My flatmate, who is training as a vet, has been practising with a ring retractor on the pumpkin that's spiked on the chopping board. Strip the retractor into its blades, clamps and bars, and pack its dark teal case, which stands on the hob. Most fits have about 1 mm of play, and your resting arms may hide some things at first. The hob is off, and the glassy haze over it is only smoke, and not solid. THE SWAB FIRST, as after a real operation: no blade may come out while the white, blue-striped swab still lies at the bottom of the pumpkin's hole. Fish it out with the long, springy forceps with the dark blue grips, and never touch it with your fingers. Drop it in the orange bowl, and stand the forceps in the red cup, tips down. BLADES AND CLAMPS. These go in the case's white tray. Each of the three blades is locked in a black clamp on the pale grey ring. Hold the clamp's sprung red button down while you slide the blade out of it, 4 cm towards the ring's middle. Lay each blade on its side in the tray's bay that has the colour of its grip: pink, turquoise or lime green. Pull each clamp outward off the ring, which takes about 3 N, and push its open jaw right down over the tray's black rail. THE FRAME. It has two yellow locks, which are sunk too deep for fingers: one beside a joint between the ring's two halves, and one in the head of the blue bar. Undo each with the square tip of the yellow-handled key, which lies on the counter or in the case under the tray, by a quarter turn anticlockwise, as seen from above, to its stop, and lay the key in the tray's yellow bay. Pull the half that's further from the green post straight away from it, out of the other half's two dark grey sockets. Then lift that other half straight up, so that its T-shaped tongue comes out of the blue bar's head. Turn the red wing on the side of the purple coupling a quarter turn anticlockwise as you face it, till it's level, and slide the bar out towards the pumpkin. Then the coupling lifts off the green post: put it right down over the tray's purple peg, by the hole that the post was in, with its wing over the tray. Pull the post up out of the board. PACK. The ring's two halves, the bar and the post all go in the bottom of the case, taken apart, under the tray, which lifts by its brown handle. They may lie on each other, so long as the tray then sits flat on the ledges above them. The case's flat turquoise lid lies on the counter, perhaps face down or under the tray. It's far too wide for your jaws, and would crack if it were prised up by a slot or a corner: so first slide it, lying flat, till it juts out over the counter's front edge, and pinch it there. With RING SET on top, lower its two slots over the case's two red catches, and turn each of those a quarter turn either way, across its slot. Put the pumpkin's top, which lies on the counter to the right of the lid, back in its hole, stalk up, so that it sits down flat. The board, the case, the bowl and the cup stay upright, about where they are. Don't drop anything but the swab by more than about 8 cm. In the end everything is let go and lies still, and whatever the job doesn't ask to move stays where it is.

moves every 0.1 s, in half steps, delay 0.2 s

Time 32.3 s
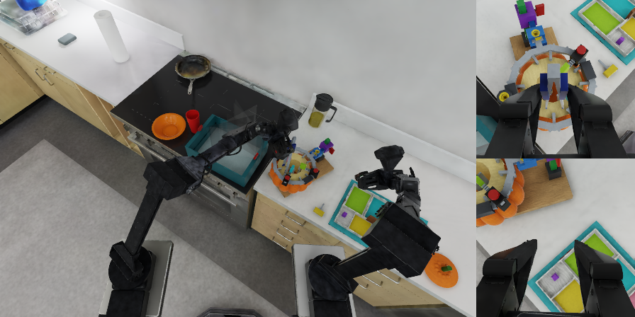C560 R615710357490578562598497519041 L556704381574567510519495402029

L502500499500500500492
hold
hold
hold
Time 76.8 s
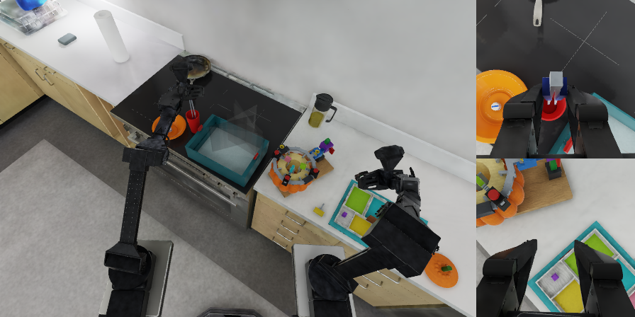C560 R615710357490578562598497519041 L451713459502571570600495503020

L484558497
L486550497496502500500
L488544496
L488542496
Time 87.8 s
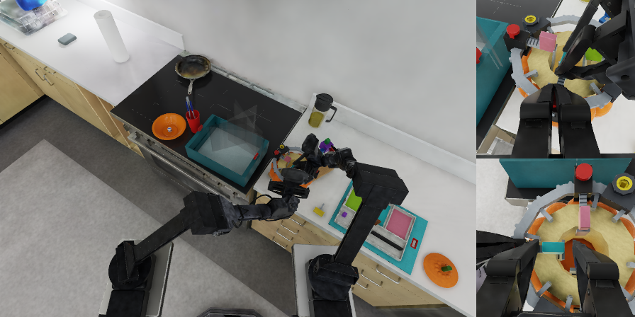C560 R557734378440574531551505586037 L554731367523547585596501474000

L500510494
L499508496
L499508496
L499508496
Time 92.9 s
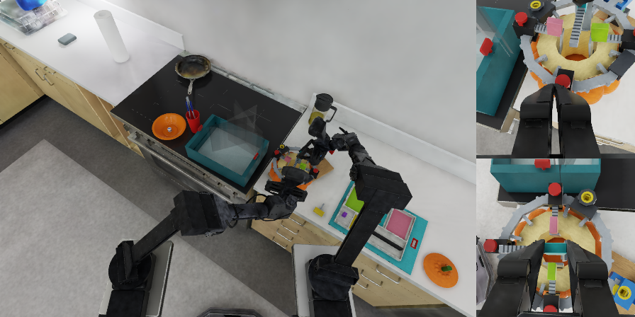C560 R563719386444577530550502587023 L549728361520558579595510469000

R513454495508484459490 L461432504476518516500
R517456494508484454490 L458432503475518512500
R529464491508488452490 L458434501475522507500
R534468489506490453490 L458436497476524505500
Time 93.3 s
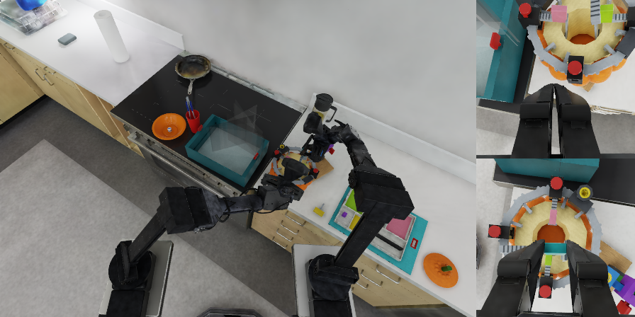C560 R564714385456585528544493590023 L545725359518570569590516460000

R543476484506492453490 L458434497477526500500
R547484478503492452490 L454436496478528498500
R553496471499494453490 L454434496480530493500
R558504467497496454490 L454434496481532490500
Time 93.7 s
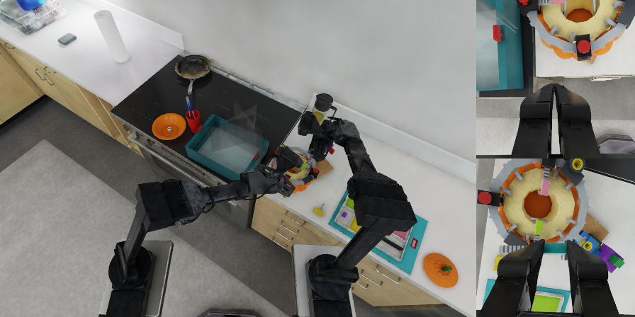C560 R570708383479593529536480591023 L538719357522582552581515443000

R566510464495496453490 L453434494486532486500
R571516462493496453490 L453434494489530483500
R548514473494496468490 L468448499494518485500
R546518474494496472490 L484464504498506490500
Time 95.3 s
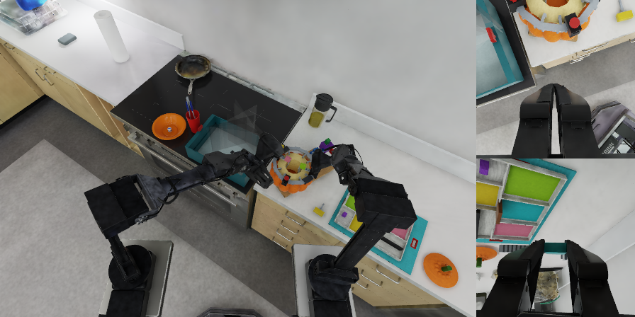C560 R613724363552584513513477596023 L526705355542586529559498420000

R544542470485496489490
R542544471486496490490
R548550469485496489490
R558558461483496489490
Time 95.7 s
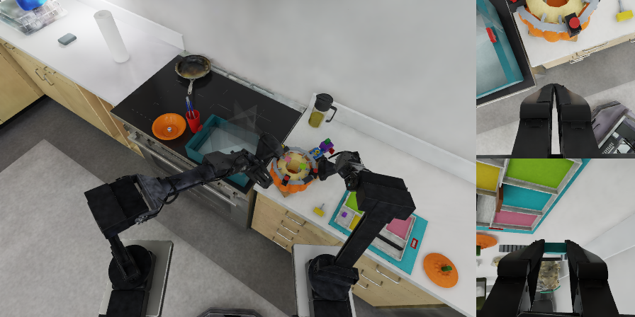C560 R623731359559580507511482598023 L526705355542586529559499420000

R543546467486498492490
R539546468487496494490
R544554468485496495490
R551562466485496493490
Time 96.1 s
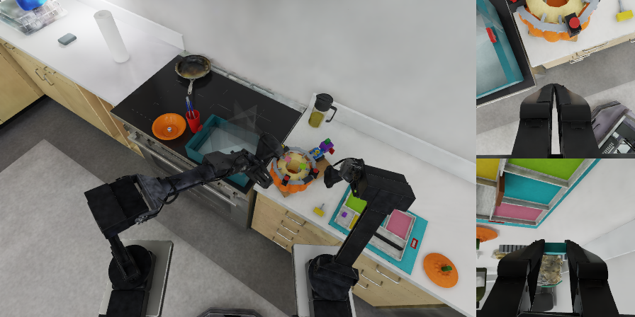C560 R632738355564577503511488599023 L526705355542586529559499420000

R541544472487498494490
R540544481490496495490
R540548482492494497490
R543552479492496497490
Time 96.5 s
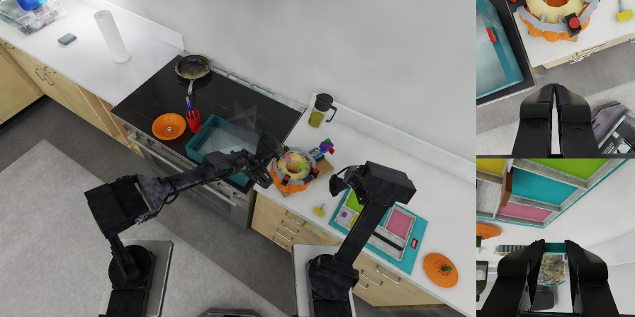C560 R640746349566575497510494599023 L526705355542586529559499419000

R541546478492498497490
R527542486493496498490
R513540495496496500490
R507534497
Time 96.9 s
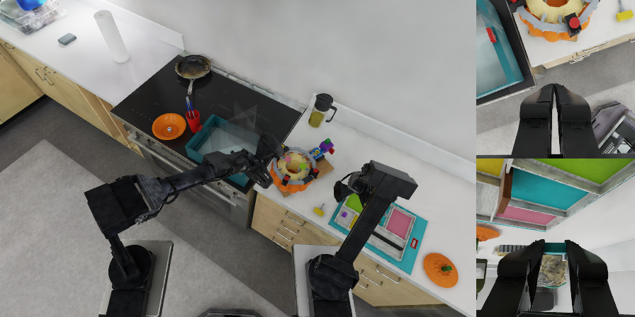C560 R647754346568573495510497599023 L526705355542586529559499419000

R505530496
R505524496
R504522494
R505520496
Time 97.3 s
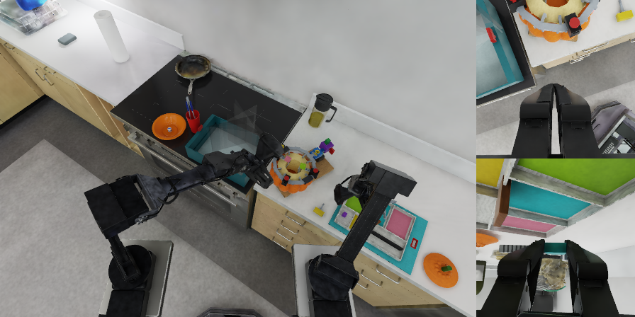C560 R649759346568573495510498600023 L526705355542586529559499419000

R504522494
R502522495
R500516496
R499508498
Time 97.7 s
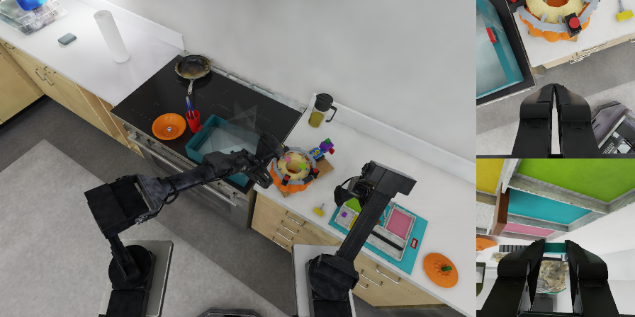C560 R650762345568573495510498600023 L526705355542586529559499419000

R499504498
R499504496
R499504496
R499504496
R499504496
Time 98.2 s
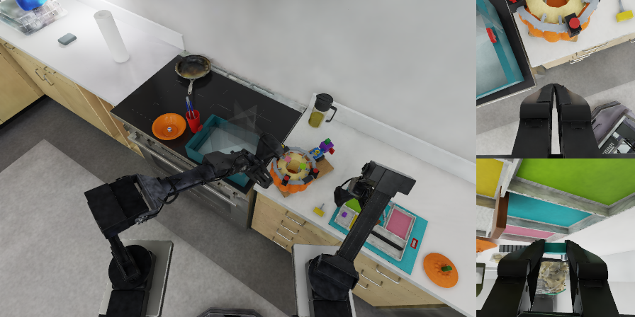C560 R650763345568573495509498600023 L526705355542586529559499419000

R499504496
R499504496
R499502496
hold
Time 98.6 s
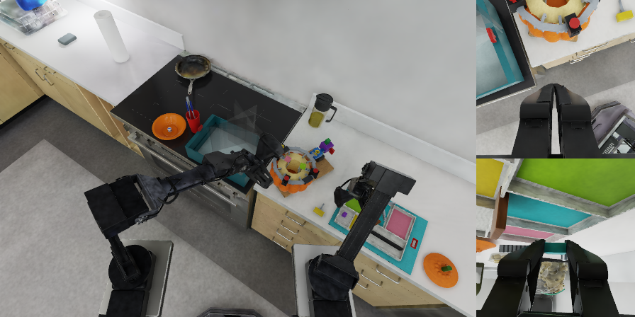C560 R650764345568573495509498600023 L526705355542586529559499419000

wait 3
R498512501
R498522501497498499490
R501524502
R504512509
R505508513
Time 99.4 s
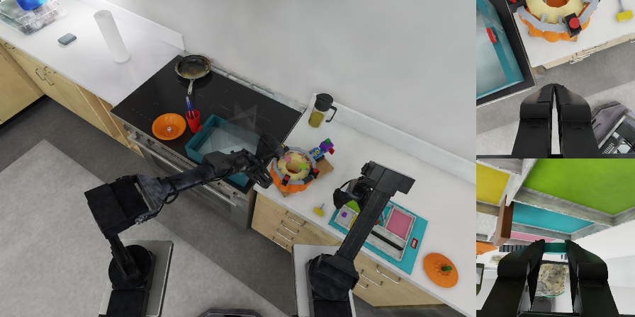C560 R649766344568573494508500600023 L526705355542586529559499419000

R505510513
R507510512
R507510512
R507510512
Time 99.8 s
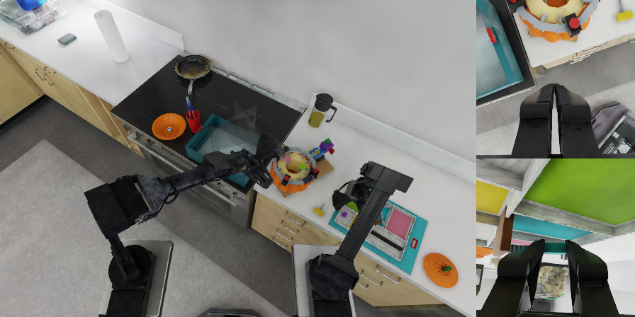C560 R650769344568573494508501600023 L526705355542586529559499419000

R505504513
R504498511
R504496511
R504496511
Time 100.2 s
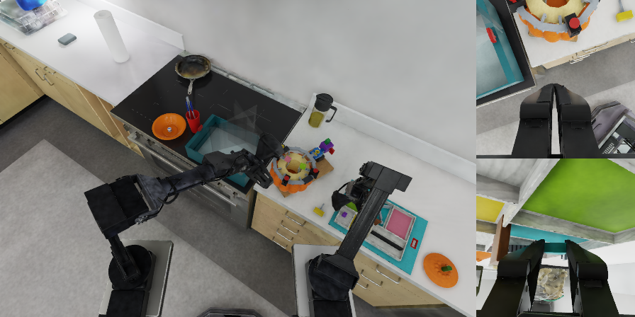C560 R650771344568573494508501600023 L526705355542586529559499419000

R504496511
R504496511
R503496507
R501498504
hold
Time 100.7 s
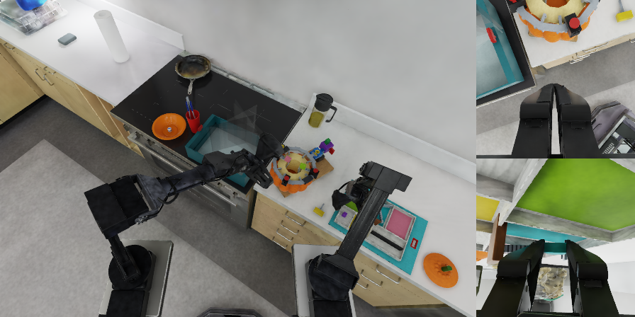C560 R650771345568573494508500600023 L526705355542586529559499419000

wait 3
R499500503502500499514 L511512524499502498500
R498500501502500499510 L524520551500506496500
R498500501500500500508 L529530570500506496500
L518522553
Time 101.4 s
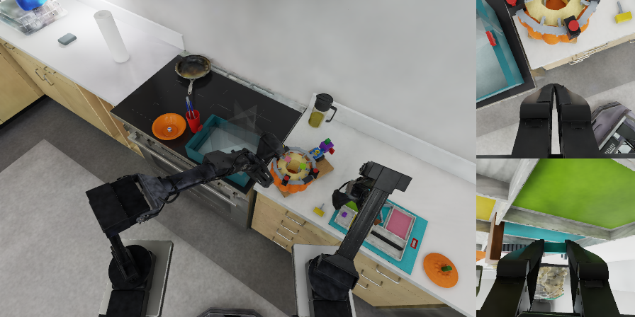C560 R651771345569573495508499600024 L527705355543586529558499419000

R497482499 L522522552500504496500
R497462499 L531526559502508493500
R500444500 L533530571501510491500
R500454500 L521520554502504493500
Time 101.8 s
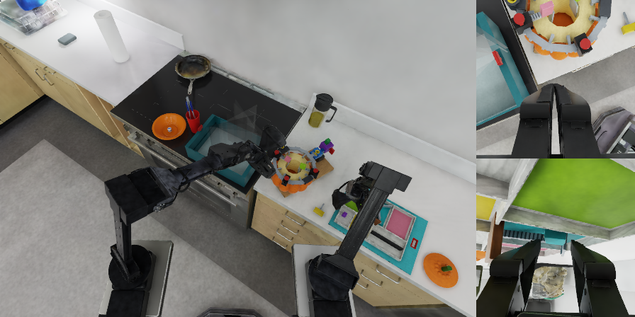C560 R650770345569573495508499600033 L532709367547584528554498416000

R487448501506506498500 L522520552503504492500
R478434504509510495500 L530522557505508492500
R472418511511512494500 L534526568507510489500
R477442507507508497500 L521520554503504492500
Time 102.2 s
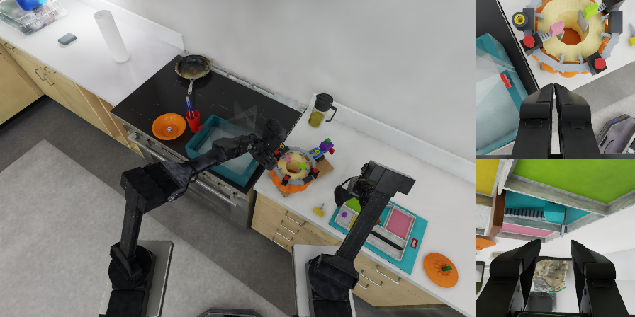C560 R650763346569572495509498600033 L535712375551582527550497414000

R473448508511512496500 L524524551503504492500
R467446508515518494500 L534532551505506492500
R459438516521522492500 L541540557507508491500
R453434518523524493500 L537540548506504493500
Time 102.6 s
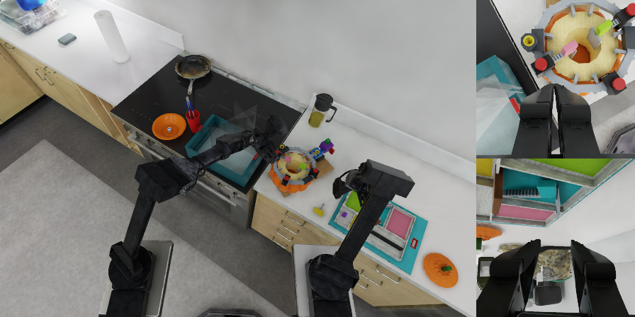C560 R646751349571570494517491598033 L541718386556578527545499410000

R450432519525526493500 L534538534
R459446511519522495500 L528528517
R457448516523524498500 L518514508
R456442519527528498500 L509502501
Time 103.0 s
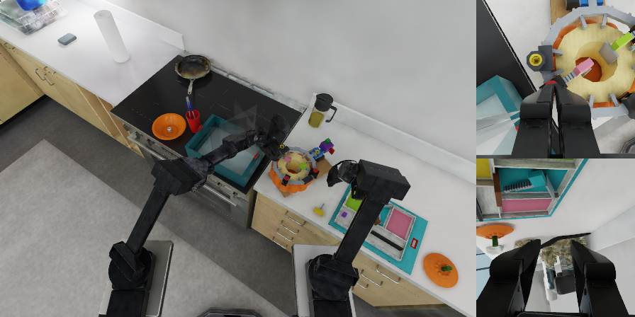C560 R638740353573568493530477593033 L546725394559576527542500409000

R467452521523522498500 L506498498
R462452525525524499500 L506496498
R457446527530530499500 L506496498
R448440533533534502500 L506496498
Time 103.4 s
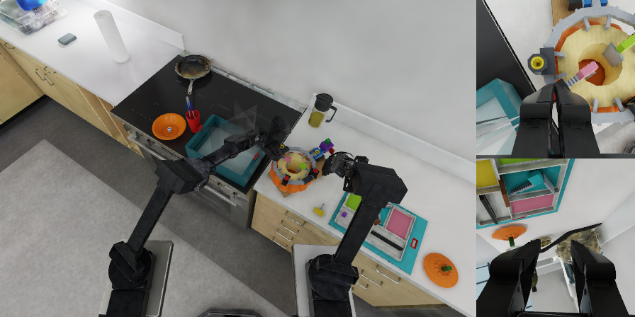C560 R631733355573568491542467584033 L547727395559576528542500409000

R445442536534536504500 L506498498
R445446536533536507500 L505498496
R444452534531538508500 L505500496
R444454534530538510500
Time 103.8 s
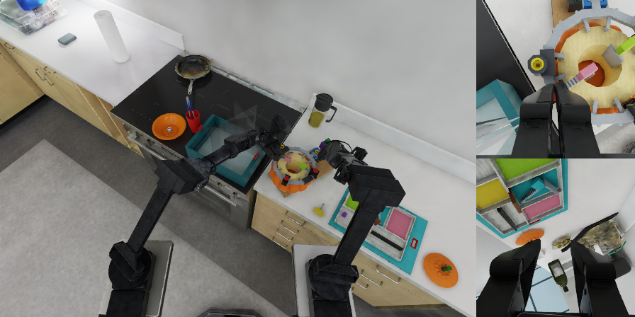C560 R622725360569571488558455567033 L548726395560575528542500409000

R443458535530538512500
R443462535527538515500
R443464535525538516500
R441468535523540517500
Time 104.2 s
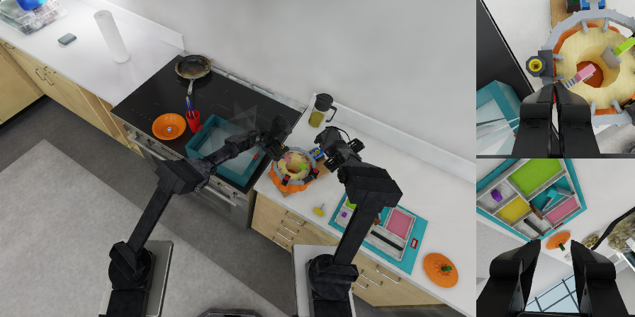C560 R612718365561577483575450545033 L548726394560575528542500409000

R441474537520540518500
R439482536517540521500
R439488536513540523500
R437492537511538524500
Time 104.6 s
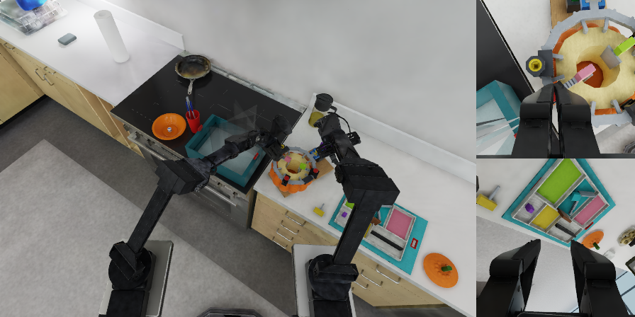C560 R602713370548585480587455519033 L548726394560575528542500409000

R434496536507538525500
R433502536504538526500
R431506539502538527500
R431510539498536529500
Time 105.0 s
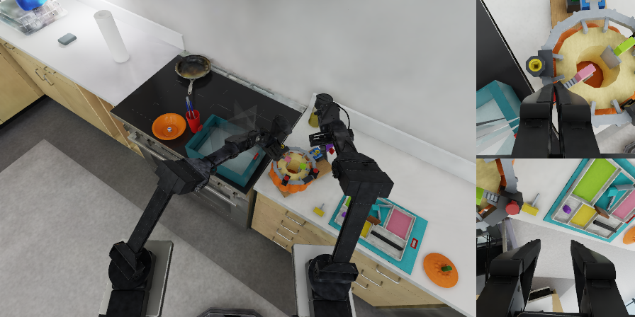C560 R592713375529592474595469495033 L548726394560575528542500409000

R431514539494536530500
R431520539490534530500
R431524539490532530500
R435530538488528530500
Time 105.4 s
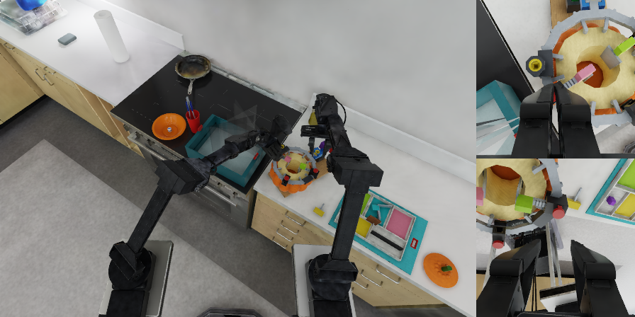C560 R580716381506594465596484475033 L548726394560575528542500409000

R441528535487526528500
R453522529491520523500
R464516524494514517500
R472514523497510514500
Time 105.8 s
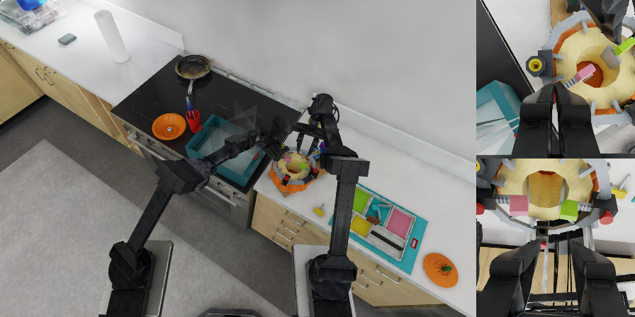C560 R569722385487590458592496462033 L548726394560575528542500409000

R476510520496508512500
R481508518497508510500
R487504516499506509500
R487502516500504506500
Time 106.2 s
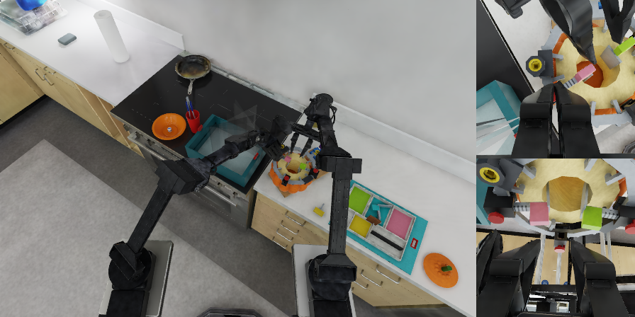C560 R563728388475585453590502456033 L548726394560575528542500409000

R489498515502506506500
R488500513502506506500
R488500513502504506500
R490498512502504506500
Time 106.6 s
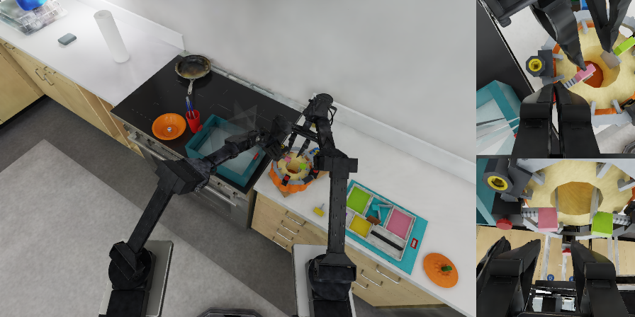C560 R561730389471583452589504454033 L548726394560575528542500409000

R493494511
R497490510
R499488509
R501488508
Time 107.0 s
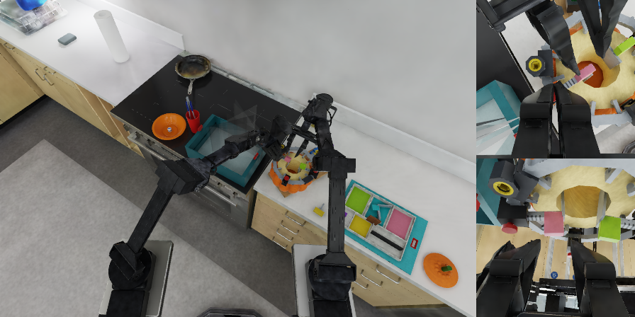C560 R559731390468581451588506452033 L548726394560575528542500409000

R500488506
R500490506
R500492504
R500490506
